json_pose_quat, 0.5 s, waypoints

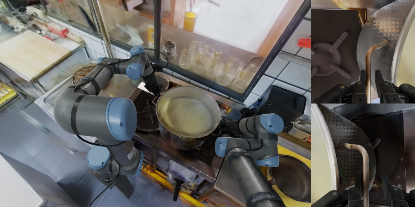R 455 -144 189, 18 41 -90, -2 -91 -42, 32. L 471 267 199, 0 -42 -91, -2 -91 42, 16. Camera -88 -62 1006, 50 31 -81, 53 -85 0
{"right": {"position": [0.455, -0.144, 0.189], "rotation": [0.212, -0.973, 0.031, -0.085], "gripper": 0.032}, "left": {"position": [0.471, 0.267, 0.199], "rotation": [0.215, 0.977, -0.011, 0.002], "gripper": 0.016}}

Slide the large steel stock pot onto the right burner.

{"right": {"position": [0.454, -0.150, 0.186], "rotation": [0.212, -0.973, 0.031, -0.084]}, "left": {"position": [0.470, 0.263, 0.200], "rotation": [0.216, 0.976, -0.011, 0.000], "gripper": 0.015}}
